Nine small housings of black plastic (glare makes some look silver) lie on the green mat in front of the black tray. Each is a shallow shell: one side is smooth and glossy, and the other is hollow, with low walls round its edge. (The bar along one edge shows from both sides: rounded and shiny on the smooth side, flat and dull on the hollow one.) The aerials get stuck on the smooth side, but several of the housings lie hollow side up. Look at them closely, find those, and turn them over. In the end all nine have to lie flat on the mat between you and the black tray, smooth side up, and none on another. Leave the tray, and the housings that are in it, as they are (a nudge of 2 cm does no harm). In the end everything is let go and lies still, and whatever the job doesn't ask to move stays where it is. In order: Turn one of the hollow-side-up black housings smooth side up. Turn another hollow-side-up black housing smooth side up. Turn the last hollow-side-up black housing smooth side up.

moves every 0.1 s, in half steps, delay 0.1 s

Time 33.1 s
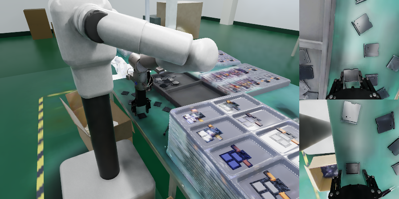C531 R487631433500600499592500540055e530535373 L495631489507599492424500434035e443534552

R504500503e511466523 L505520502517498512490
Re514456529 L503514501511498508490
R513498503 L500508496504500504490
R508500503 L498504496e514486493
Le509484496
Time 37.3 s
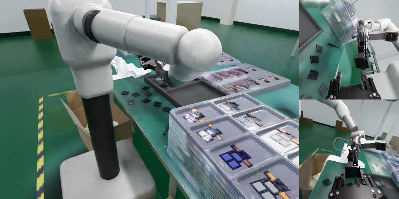C531 R492576474455509589585475545039e520527347 L491580479534517407469409472052e404525562

L505476469460482504500
L505488469467486505500
L505494473475490503500
L503500479481494503500
L501502488490496503475
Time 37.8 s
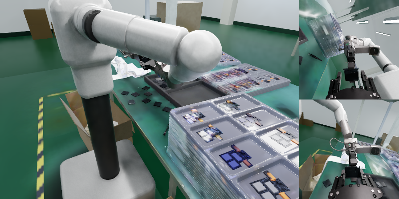C531 R492576474455509589585475546039e521528348 L493576472544493411473404494052e405529562

L500504496498498501475
L500502500500500500484
L500502500500500500493
L500502500500500500493
L500502500500500500493
R500498500502500499521
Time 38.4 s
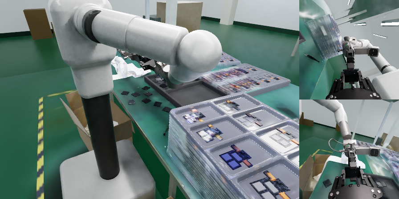C531 R492577474455509589585475546039e521528347 L493576472545492411473404495035e406530562

R500498500502500499521
R509500487494500496516 L495504509511502504490
R515502472488500495500 L489506519521504505490
R531504449485502492500 L485512523537508506490
R539510430481502489500 L479524521549512509490
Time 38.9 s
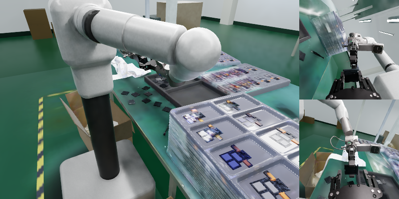C531 R494577470454515588584475548059e518526343 L491579474542504409477404485035e404528562

R548514421480502487500 L483538506557514507504
R548516421480502487500 L486552489562514508500
R548522421479504488500 L485564465561518510490
R548526421479504488500 L486572449562518512490
R549528422480504487500 L487582437562520512490e620514494
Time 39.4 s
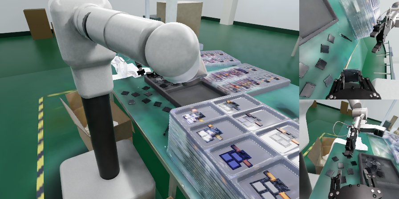C531 R504582448457537582581477553059e504522329 L487598472527561425483427434035e411523561

R551530422480504487500 L487588428560522513504e653526476
R549532422478502486500 L486592422558520514500
R549534422475502486500 L490594425560520513490
R542530432472504485500 L491588437557520512490
R537528439470504484500 L494582447557520512490e646556370
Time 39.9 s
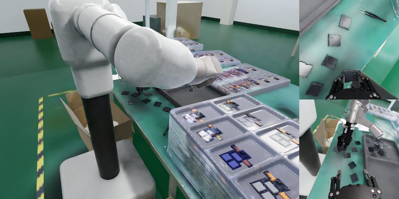C531 R515592428463560571579480558059e494522323 L485621457509594467477470407035e449529548

R523514464478500486500 L498564465547516510504e599558384
R513504485483500488500 L498550468536512509500
R504500496492500493500 L501534484528506506490
L498524492521506505490
L497512495508502503490
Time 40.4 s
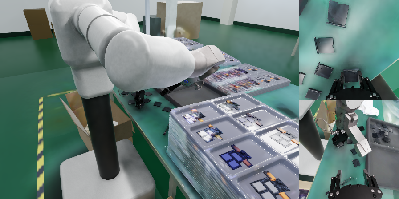C531 R517593424468571563578482560059e491522321 L485633453501600500469500405035e468539526

L496504493501500502504
hold
L502500499500500500490
hold
L500500500500500500504
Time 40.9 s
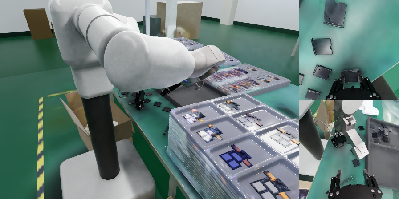C531 R518593424468571563578482560059e491522321 L485634452500600501469501405035e468542524

hold
L500498500500500500518
L500498500500500500518
L500490500500500500513
L500482500
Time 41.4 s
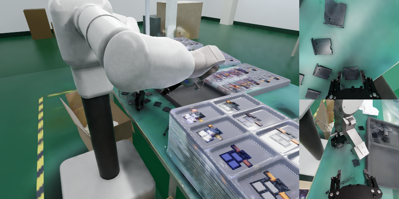C531 R518593424468571563578481560059e491522321 L485633452501600501469501405052e467541526

L493450508487500495500
L486420518478500491500
L489414528475500486500e453434590
L489422528472500485500e443434588
L494456523487500491500
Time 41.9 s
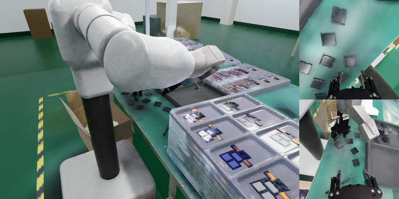C531 R518593424468571563578481560059e491522321 L482617456508598483468486406052e460537538

L497484513
hold
hold
hold
hold
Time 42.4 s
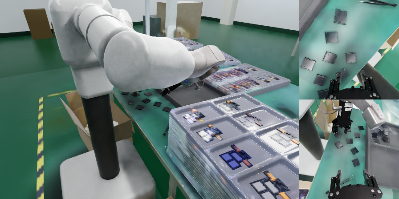C531 R518593424468571563578481560059e491522321 L482615457509598482468486406052e456533543

hold
hold
hold
hold
hold
